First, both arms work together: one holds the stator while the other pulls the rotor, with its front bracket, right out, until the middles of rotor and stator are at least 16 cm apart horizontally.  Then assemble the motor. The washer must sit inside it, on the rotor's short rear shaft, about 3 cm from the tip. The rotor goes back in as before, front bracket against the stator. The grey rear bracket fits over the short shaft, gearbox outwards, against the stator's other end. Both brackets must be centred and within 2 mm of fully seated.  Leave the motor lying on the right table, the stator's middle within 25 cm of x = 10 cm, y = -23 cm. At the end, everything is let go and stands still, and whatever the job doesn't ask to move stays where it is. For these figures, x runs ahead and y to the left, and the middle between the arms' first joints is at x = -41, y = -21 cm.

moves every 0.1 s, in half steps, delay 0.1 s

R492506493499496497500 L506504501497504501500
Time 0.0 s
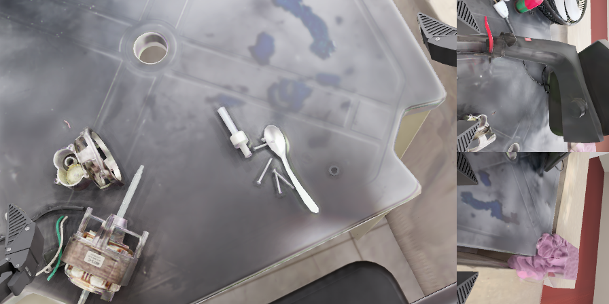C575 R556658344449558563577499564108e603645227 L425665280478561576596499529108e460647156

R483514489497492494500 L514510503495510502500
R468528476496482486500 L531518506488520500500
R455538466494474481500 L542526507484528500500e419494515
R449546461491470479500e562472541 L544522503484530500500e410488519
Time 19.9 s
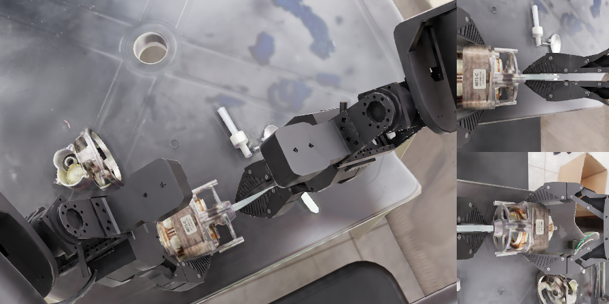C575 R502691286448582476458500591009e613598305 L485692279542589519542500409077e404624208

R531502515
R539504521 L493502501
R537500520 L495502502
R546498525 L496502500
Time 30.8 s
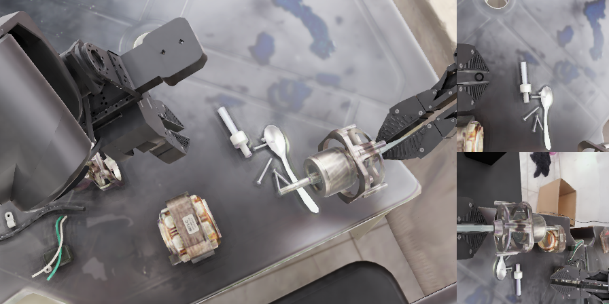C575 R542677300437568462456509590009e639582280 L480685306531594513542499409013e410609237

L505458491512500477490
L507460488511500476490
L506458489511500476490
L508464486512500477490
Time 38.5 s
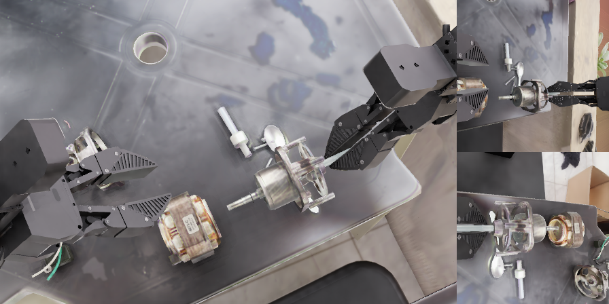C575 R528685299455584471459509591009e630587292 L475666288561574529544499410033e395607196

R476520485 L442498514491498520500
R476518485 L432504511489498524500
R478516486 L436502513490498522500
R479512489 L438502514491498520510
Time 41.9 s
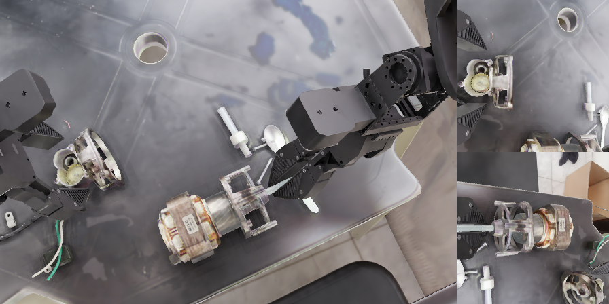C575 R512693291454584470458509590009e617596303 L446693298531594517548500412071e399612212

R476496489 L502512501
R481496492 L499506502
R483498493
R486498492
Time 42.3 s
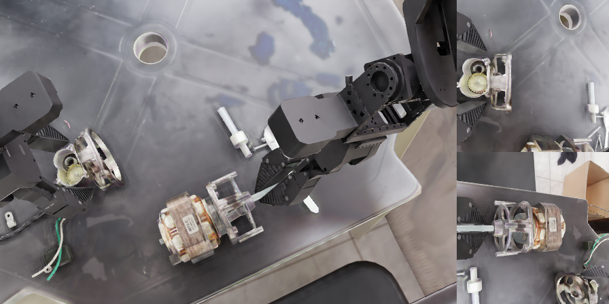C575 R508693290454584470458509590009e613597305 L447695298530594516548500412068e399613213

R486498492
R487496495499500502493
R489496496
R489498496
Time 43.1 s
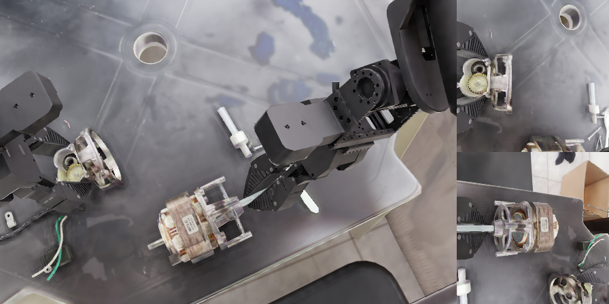C575 R504693288454583470458509590009e611599306 L446696298530594516548500412052e399613213

L500500500500500500460
L500500500500500500460
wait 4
L500492500
L500484500
L502464492
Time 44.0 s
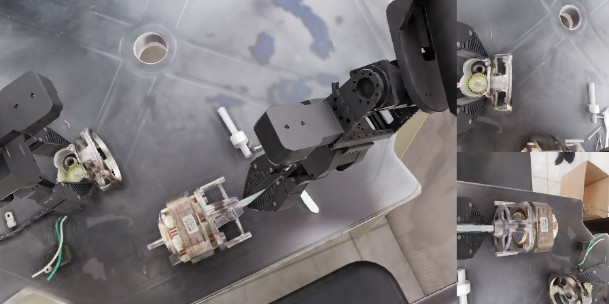C575 R504693288454583470458509590009e611599306 L447695298530594516548500412052e399613212

L502446488
L505448466502504501490
L509460446
L509478455
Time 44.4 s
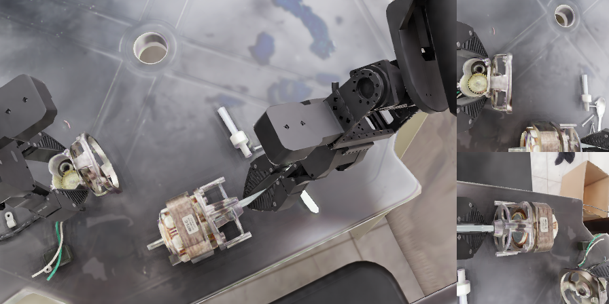C575 R504693288454583470458509590009e611599306 L447687293530594516547500412052e397609209

L511490454500504500490
L513496439
L511498429497504501490
L516500429
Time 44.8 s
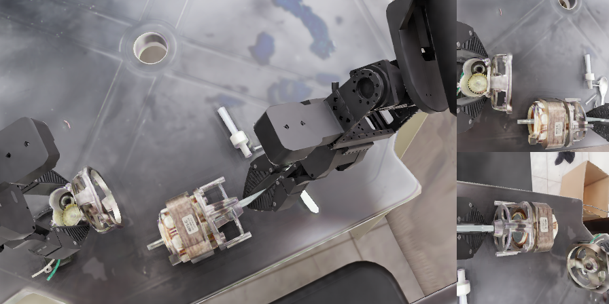C575 R504693288454583470458509590009e611599306 L449686282530594515546500411052e395606200

L517502432499504502490
L516504441
L521512461
L524518472
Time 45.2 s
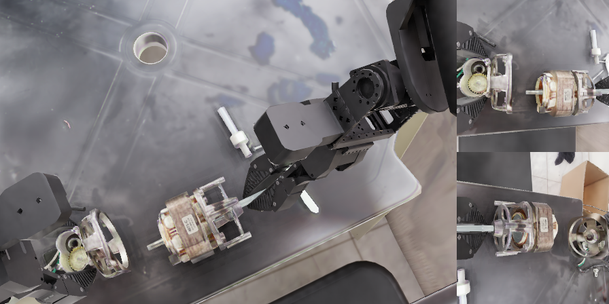C575 R504693288454583470458509590009e611599306 L452686270529595514544500410052e394604193

L520516479498502499490
L517514493
L514514503
L513514505
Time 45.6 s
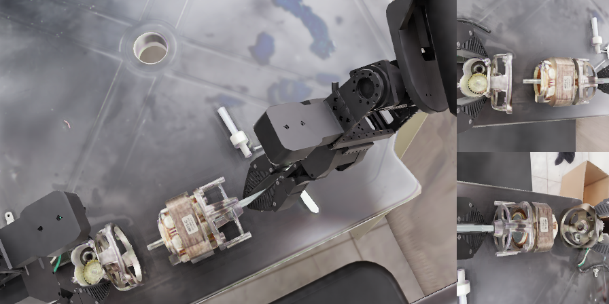C575 R504693288454583470458509590009e611599306 L456690268529595514543500410052e394606193

L510514503e507522508
L509512505e507520508
L506506501
L505504503
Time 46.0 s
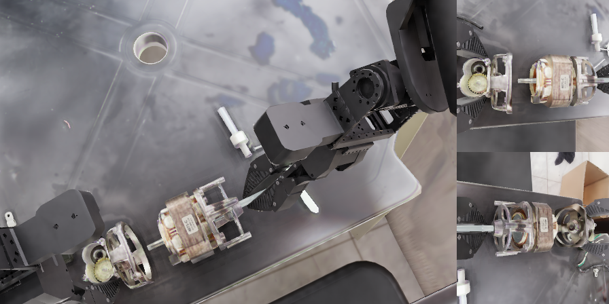C575 R504693288454583470458509590009e611599306 L458692268529595513543500410052e395609194

L505508503499500502490
L507508504
L504504502
hold
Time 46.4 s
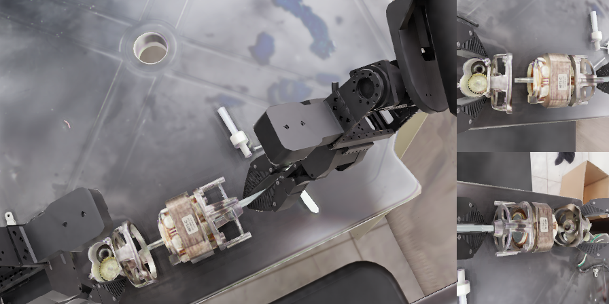C575 R504693288454583470458509590009e611599306 L459694269529595513543499410052e396611196

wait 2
L503502504
L506502506
L513504509
L517506511
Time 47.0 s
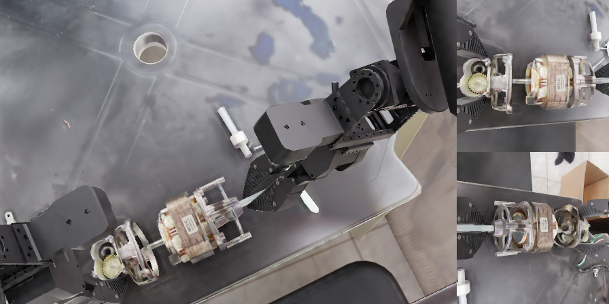C575 R504693288454583470458509590009e611599306 L461694270529595513543499410052e397612198

L518504512
L518502510
L518500510
L518498510
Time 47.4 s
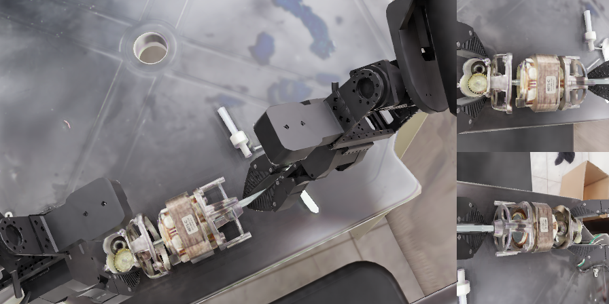C575 R504693288454583470458509590009e611599306 L464695271529595513543500410052e398614201

L518498510
L518498510
L518498510
L519498511
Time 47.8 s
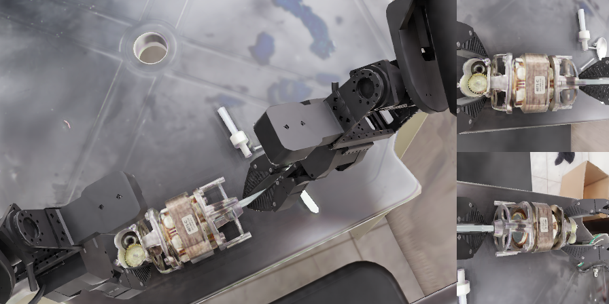C575 R504693288454583470458509590009e611599306 L467695273528595513543499410052e399617204

L518498510
L519496511
L517496507
L517496507
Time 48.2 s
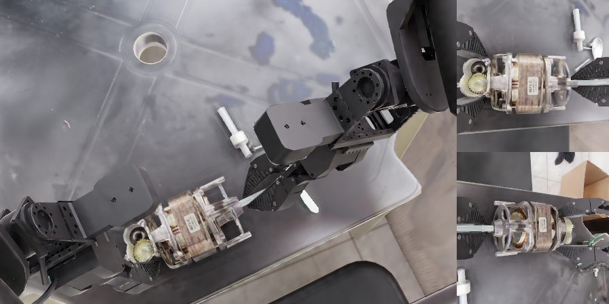C575 R504693288454583470458509590009e611599306 L469695274528595513543499410052e401618207

L520496509
L520496509
L515498506
L515498506
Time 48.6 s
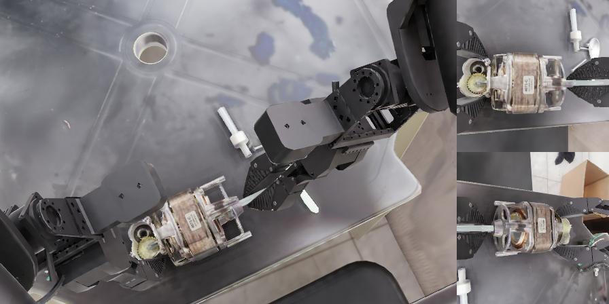C575 R504693288454583470458509590009e611599306 L471695275528595513544499410052e402619209

L513498505
L508498502
L508496502
L508496502
L508498502
L508498502
L508496502
L508496502
R499500497500500500529 L504498502501502498514
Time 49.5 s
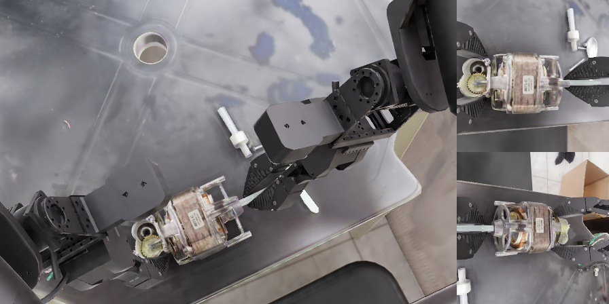C575 R504693288454583470458509590009e611599306 L472695276528595513543499410052e402620209

R499500497500500500529 L502500501501502498510
R504502500500500500525 L502500501500500500524
R508506507501502498510 L496500498499500502519
R508506507 L500500500500500500513
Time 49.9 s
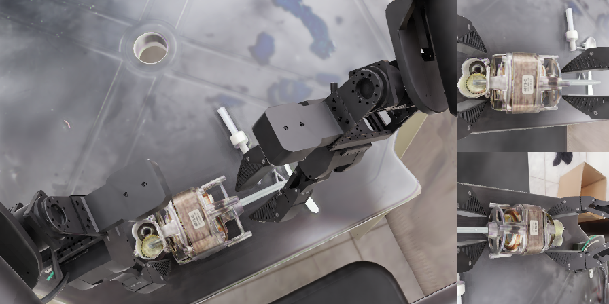C575 R503692287453583469457509590035e611599306 L472695276528595513543500410068e402620209

R505506503 L500500500500500500505
R503504499
hold
hold
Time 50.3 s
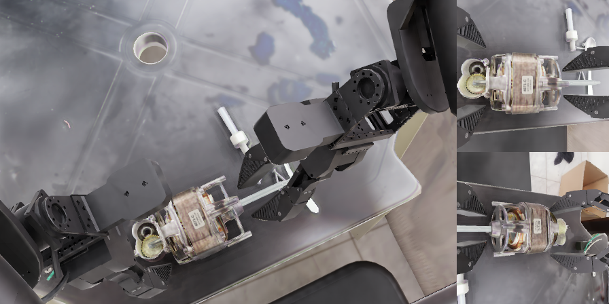C575 R504693288453583470458509590036e612598305 L472695276528595513543500410077e402619209

hold
R517472511 L489474494
R533442523 L478448490
R536422534 L472434494
R535420533 L473434495
R520450522 L480448496
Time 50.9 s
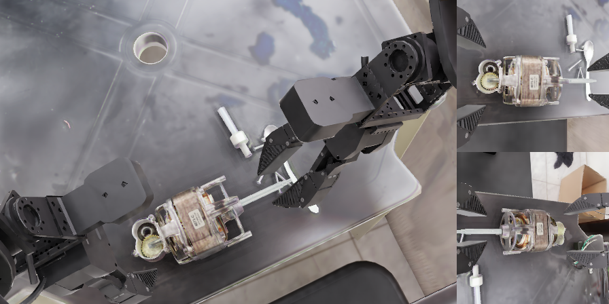C575 R511683291454583469458510590036e618593303 L468686273528595512543499410077e399615207

R504480514 L487464500
R497496501 L492478498
R497496501 L494482499
R497496501 L494484499
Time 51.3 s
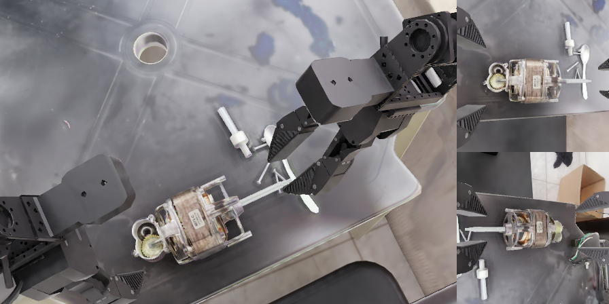C575 R512679293453583470458509590036e621590301 L466680273528595513543499410077e397611205

L494486499e492480498
L494486499e490478497
L492486502
L496490503
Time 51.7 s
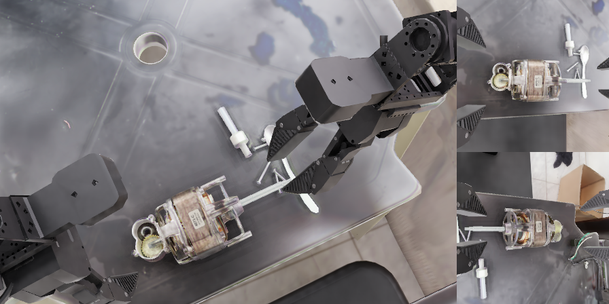C575 R512678293453583470458509590036e621590301 L464677272528595513543499410077e396608205

L500494500
L502496501
hold
hold
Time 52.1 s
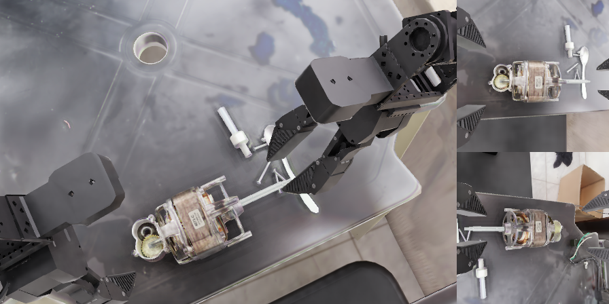C575 R512678293453583470458509590036e621590301 L464677272528595513543500410077e396608205

hold
hold
hold
hold
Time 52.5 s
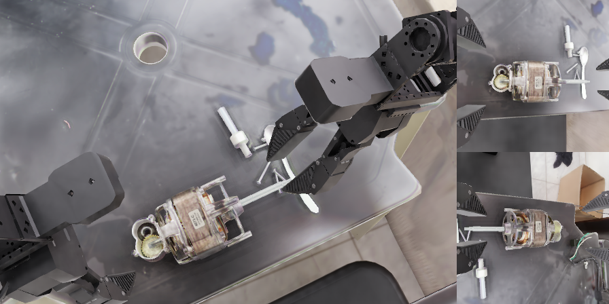C575 R512678293453583470458509590036e621590301 L464676272528595513543500410077e396608205

hold
hold
hold
hold
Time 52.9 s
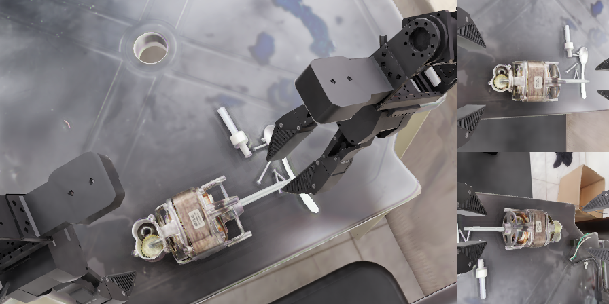C575 R512678293453583470458509590036e621590301 L464676272528595513543500410077e396608205

hold
hold
hold
hold
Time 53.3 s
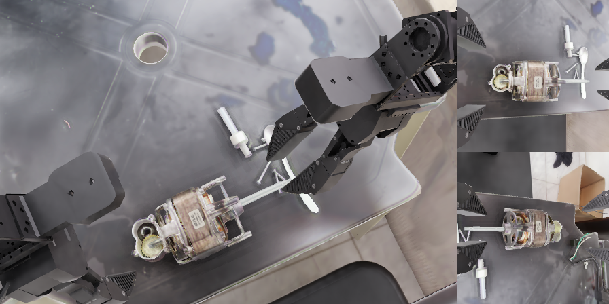C575 R512678293453583470458509590036e621590301 L464676272528595513543500410077e396608205

done
